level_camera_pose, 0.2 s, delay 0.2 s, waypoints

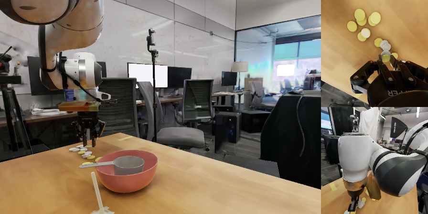R -286 242 731, -1 100 0, -100 -1 2, 27. Camera 285, 0 14 99, 100 2 0
R428561433499600500400499502027

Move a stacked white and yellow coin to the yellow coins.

R436558427499600500400499502016
